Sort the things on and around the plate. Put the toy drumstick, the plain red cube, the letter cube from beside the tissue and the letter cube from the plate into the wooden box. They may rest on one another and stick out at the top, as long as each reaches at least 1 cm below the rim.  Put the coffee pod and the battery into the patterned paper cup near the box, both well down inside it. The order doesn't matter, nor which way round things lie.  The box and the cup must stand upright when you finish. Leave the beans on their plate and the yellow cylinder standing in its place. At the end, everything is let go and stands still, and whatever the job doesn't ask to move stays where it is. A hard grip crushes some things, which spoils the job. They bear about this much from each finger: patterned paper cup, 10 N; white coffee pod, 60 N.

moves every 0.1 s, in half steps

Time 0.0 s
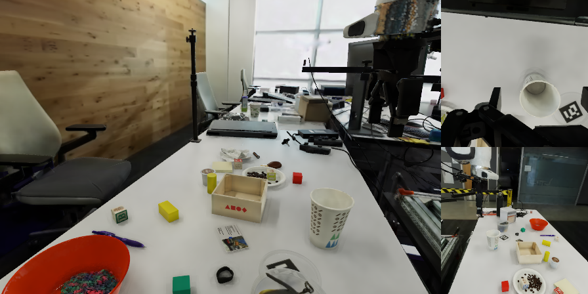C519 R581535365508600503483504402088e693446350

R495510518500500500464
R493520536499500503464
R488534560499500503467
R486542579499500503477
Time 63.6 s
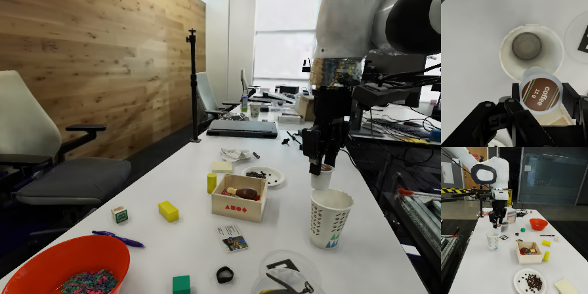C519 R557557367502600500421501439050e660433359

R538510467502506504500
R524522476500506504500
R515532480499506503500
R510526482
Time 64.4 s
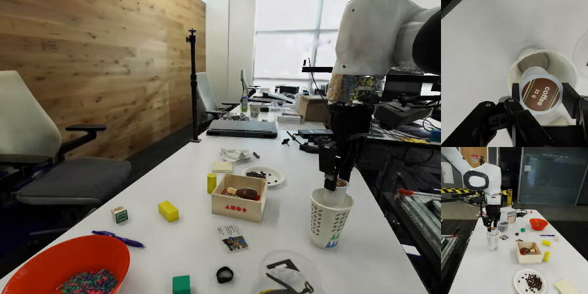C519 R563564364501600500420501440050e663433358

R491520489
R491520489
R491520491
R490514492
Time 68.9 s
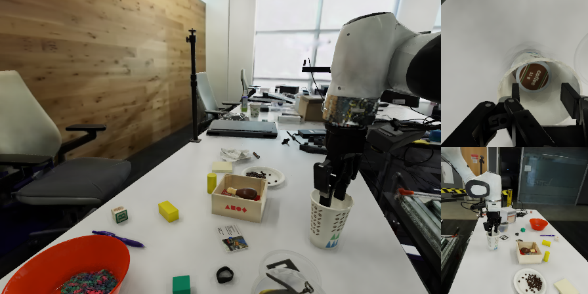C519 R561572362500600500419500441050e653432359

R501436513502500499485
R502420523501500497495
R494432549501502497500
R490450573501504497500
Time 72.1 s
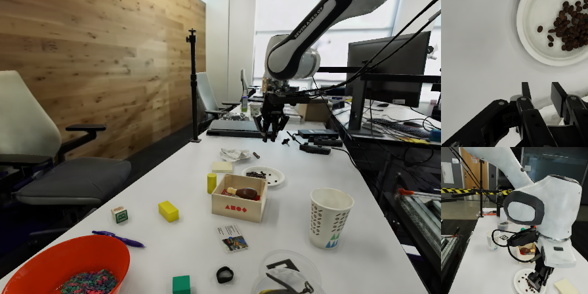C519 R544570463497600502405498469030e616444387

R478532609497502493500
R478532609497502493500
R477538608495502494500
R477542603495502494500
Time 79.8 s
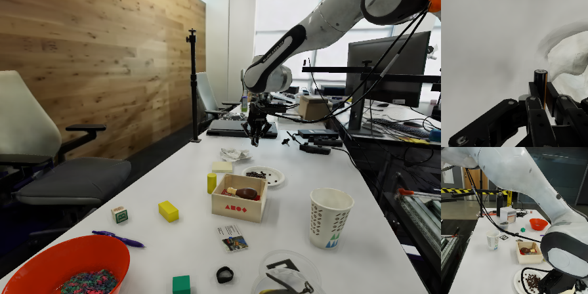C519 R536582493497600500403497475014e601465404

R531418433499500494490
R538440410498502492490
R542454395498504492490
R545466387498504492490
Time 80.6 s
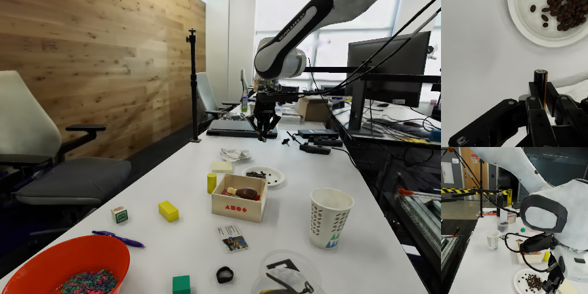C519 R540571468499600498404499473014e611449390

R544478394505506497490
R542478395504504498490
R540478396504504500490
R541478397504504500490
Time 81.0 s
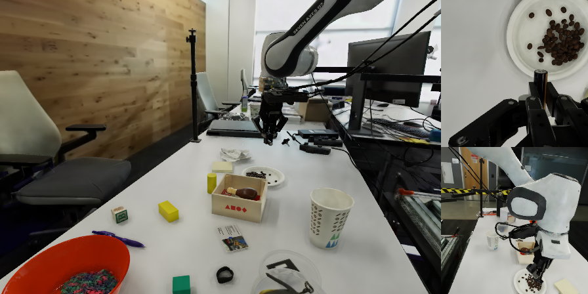C519 R543569453500600498404499473014e617443383

R539478398504504500490
R538478397504506500490
R536478396504506500490
R533478395504504500490
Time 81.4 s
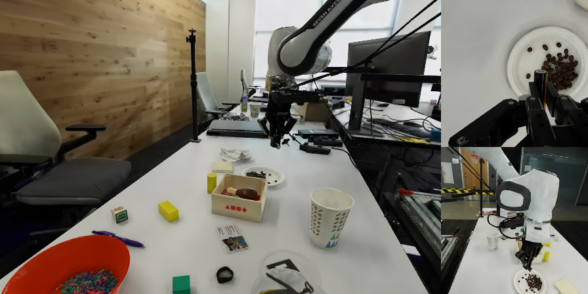C519 R546567439501600498404500473014e625438377

R531480395505504502490
R531480395505504502490
R532480397503504503490
R532480397503504503490
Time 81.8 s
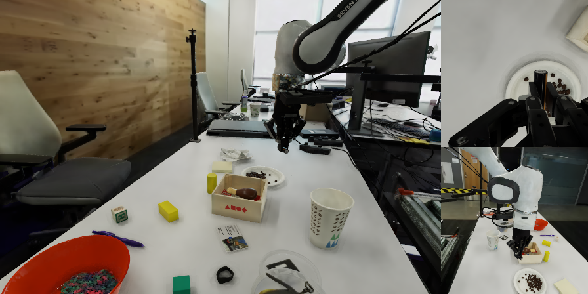C519 R549565424501600498404501473014e633435372

R531480400503504503490
R531480400503504503490
R529480401503504503490
R529482401505504502490
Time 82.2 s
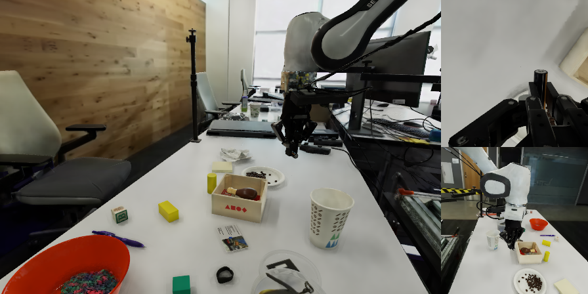C519 R552563409501600498404501473014e641433367

R531482400505504502490
R531484400505504502490
R532486402503506503490
R532486402503506503490
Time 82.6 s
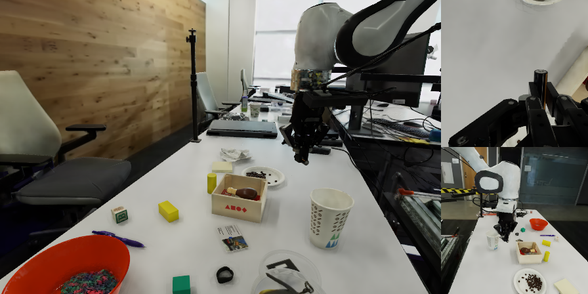C519 R554562396501600499404501473014e648432363

R532488402503506503490
R531490400
R531492400
R530494398
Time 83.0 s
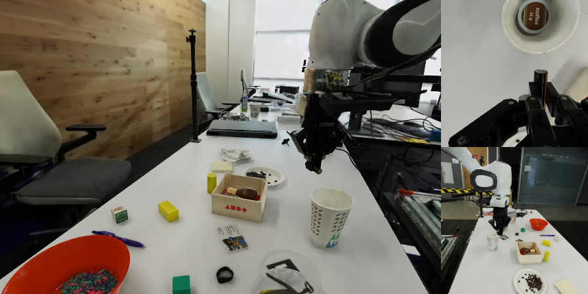C519 R557561380501600501404501473014e656432359

R530494398
R530506403
R528518408
R524518436
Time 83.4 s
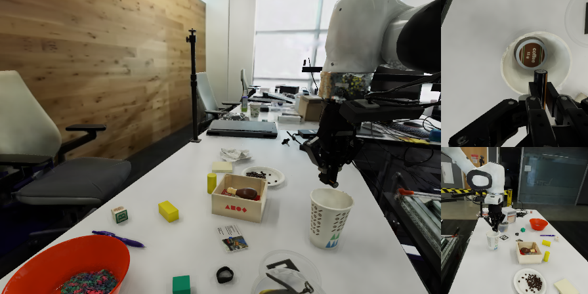C519 R560563366501600501404501473014e659433357

R514534463
R508542483499506503490
R505550491498506501490
R503548492498506501490
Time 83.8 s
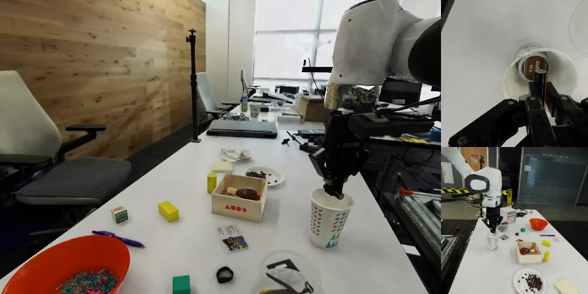C519 R562568364500600501404501473014e658433357

R498544492
R497538493
R497532493
R497528493
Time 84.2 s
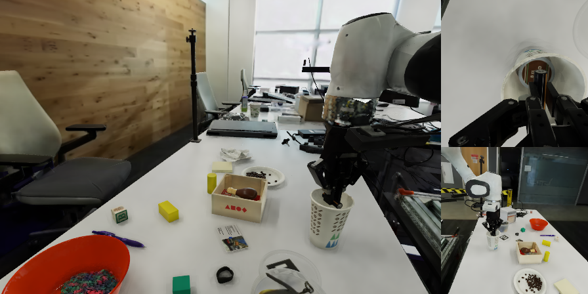C519 R562573364500600500404501473014e652432358

R499526494
R499526494
R500526496
R500520496
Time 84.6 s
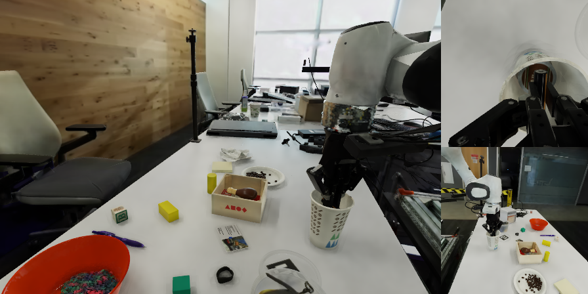C519 R562576363501600500404500473014e649432358

R500514496
R499508498
R499506498
hold
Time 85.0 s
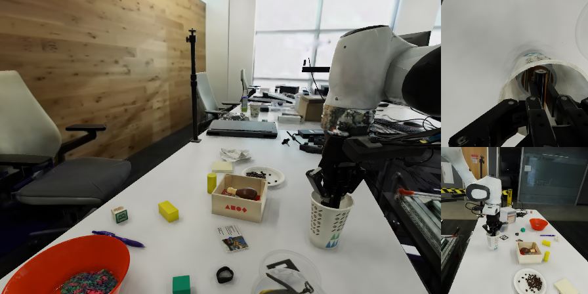C519 R562577363500600500403500474014e648432359

hold
hold
hold
hold
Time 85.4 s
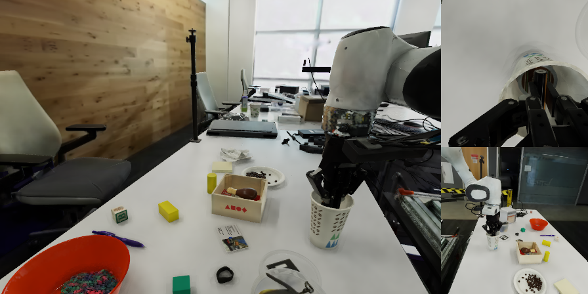C519 R562577363500600500403500476014e647432359

hold
R500498500500498500514
R500498500500498500510
R500498500500498500510
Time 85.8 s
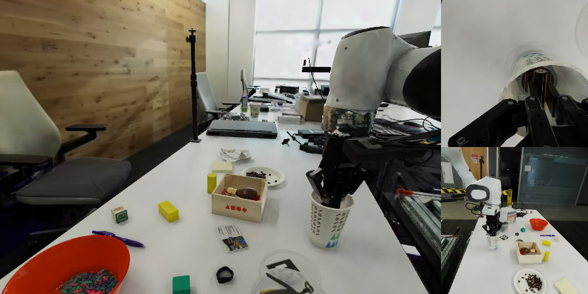C519 R562577363500600500403500476015e647432359

R500496500500498500508
R500478500
R500460500
R500432500
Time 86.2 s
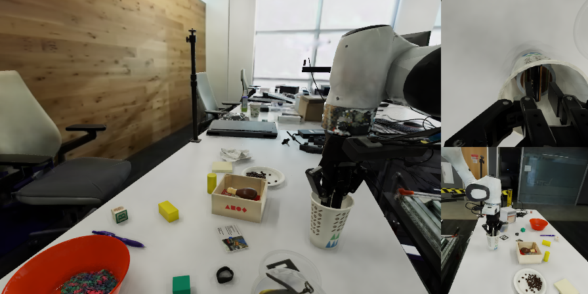C519 R561577363499600500403500476023e648432359

R502410499
R504394498
R505388497
R507388497497498499540
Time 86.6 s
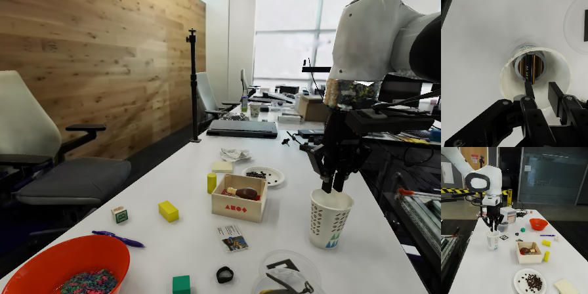C519 R561563364499600501403500476025e661433357

R508390494497498499540
R508398494497498497540
R508404494495498498540
R507432492495498498540
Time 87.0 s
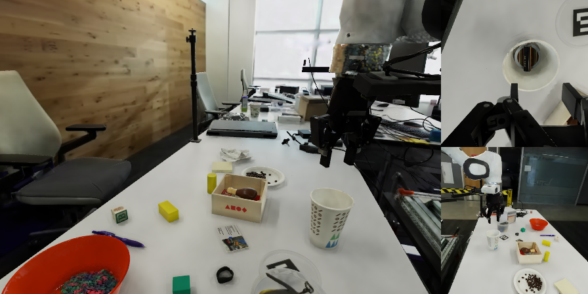C519 R561550364499600502403499476057e671435355

R506458493495498498535
R508478494494498496526
R508488494494498496518
R507490492493498494509
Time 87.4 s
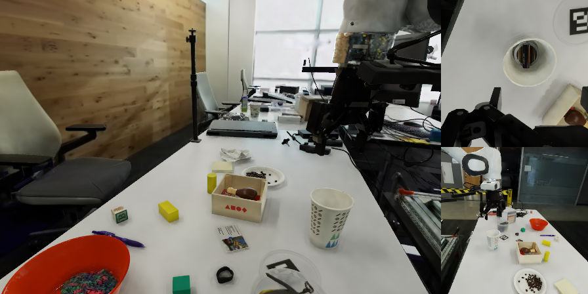C519 R561547364498600503403499476088e673436355

R506490493494498496500
R504490494494498496500
R500492496
R500494496
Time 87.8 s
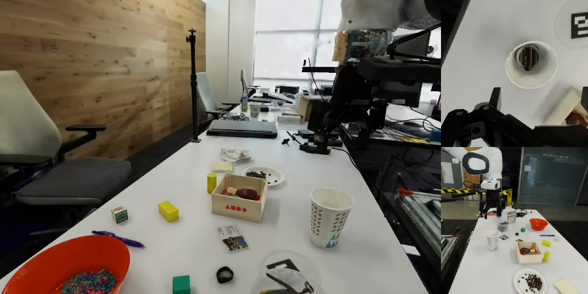C519 R562546363500600500403500475088e673436355

hold
hold
hold
hold
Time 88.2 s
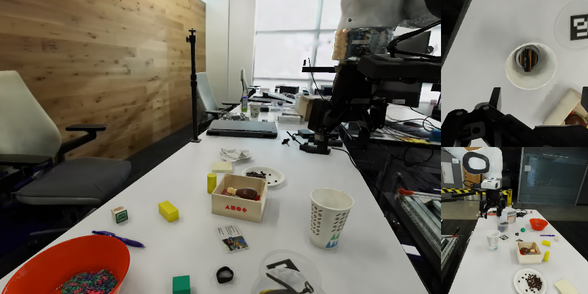C519 R562546363500600500403500475088e674436356

hold
hold
hold
hold
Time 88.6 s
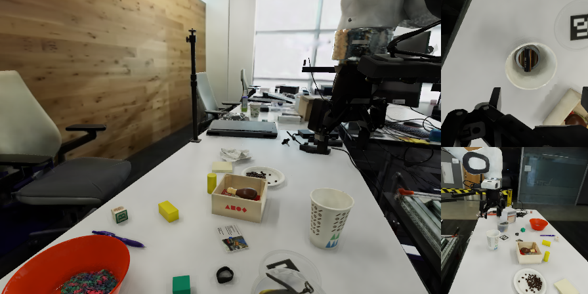C519 R562546363500600500403500475088e674436356

hold
hold
hold
hold
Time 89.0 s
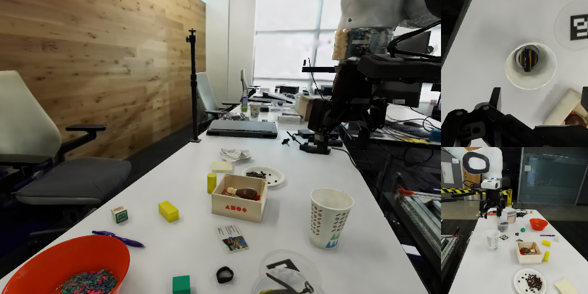C519 R562546363500600500403500475088e674436356

hold
hold
hold
hold
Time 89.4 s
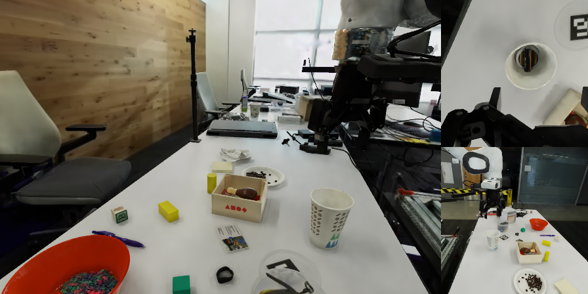C519 R562546363500600500403500475088e674436356

done
